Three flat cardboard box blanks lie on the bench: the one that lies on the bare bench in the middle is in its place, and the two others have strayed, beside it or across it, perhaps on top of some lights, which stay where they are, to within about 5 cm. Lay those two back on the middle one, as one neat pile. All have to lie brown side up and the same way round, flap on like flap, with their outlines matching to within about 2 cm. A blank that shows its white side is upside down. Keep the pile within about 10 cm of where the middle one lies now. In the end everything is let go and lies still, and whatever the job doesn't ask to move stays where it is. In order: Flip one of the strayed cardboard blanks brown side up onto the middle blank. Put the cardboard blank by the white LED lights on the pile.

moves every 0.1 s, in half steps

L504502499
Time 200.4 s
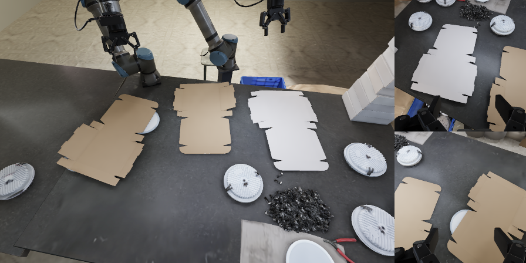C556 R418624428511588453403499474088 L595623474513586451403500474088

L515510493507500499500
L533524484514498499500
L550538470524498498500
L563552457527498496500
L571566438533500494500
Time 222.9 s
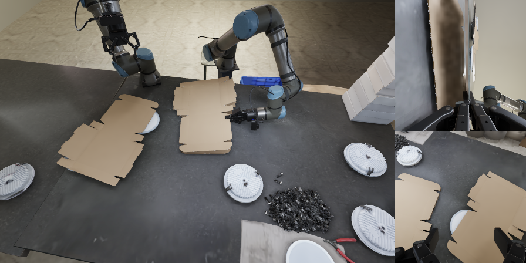C556 R418624428511588453403499474088 L538716419402520505480402502008

L499500498500500500519
L500502500500500500507
hold
hold
hold
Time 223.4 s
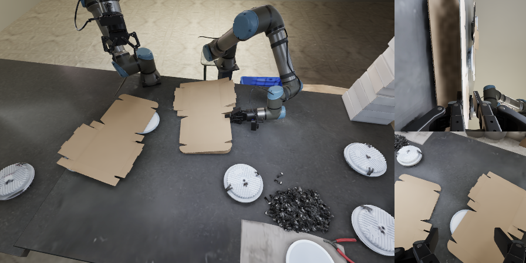C556 R418624428511588453403499474088 L538716419402520505480402502022

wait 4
L497506500500500487500
L496512501499500473500
L496514501498500463500
L498514501498500463500
L500514500500500464500
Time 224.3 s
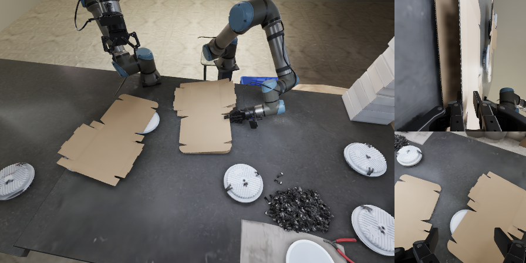C556 R418624428511588453403499474088 L538719419409541505459409503022

L498514501500500464500
L510508500500500477500
L521502501500500490500
L531498501
L533500499
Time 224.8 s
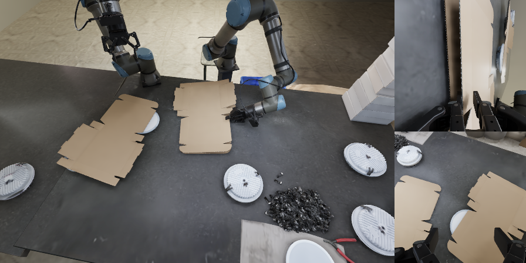C556 R418624428511588453403499474088 L542721419415552505448415503022

L532500498
L532500498
L533474499500500500513
L533448499500500500513
L530408499499500498523
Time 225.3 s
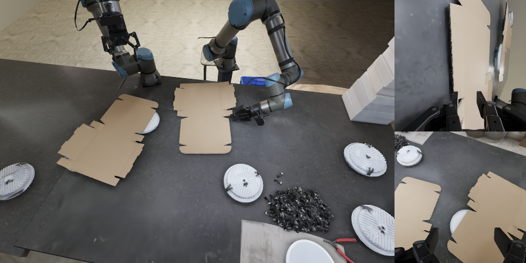C556 R418624428511588453403499474088 L549715419415552505448415503034

L526386497499500498511
L516418497499500498510
L509464498
hold
hold
L490478498496504495500
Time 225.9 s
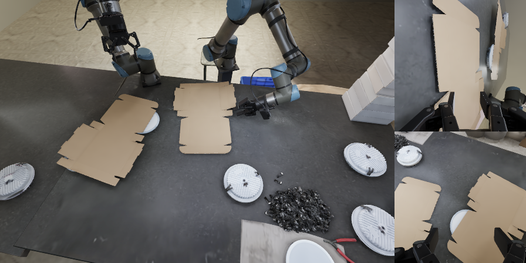C556 R418624428511588453403499474088 L551703418415553505447415503045

L463422489482518481500
L418340484464536462500
L374258493445552444500
L407324503460536460500
L391288523453538458500
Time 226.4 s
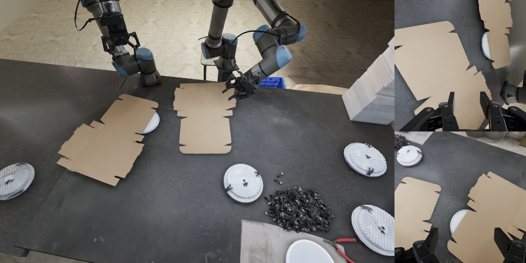C556 R418624428511588453403499474088 L533666417436577507432440541045

L368240559441540452500
L380268555448534460500
L394276585447528466500
L401270610445526470500
L412298601450524473500
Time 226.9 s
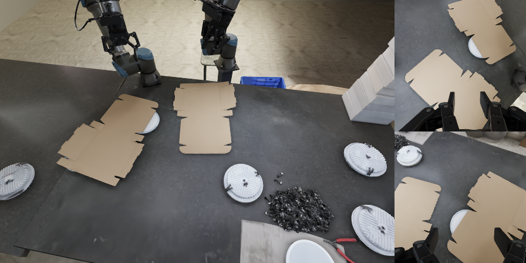C556 R418624428511588453403499474088 L506611436462591482435488575045

L443352589463514483500
L464404564477510490500
L470418555481508492500
L494482515
hold
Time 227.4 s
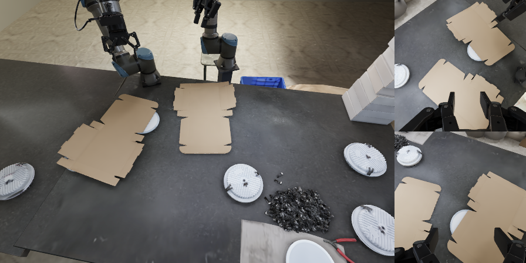C556 R418624428511588453403499474088 L500595446466590471440503580045

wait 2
R499500498502502499500
R495504494506508498500
R492506486513518497500
R485510478521530494500
R479514471529540492500
R470522463535550490500
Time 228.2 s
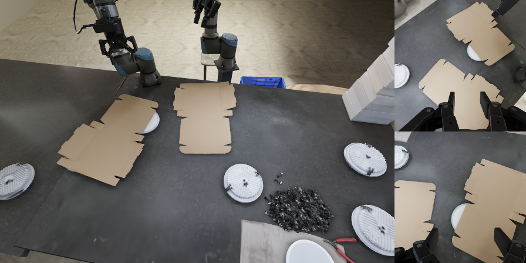C556 R415626423507593465400505495088 L500594447466590471440503580045

R463528458540560489500
R454534452541570487500
R445540447547578488500
R433548441551584487500
R421556440554590487500
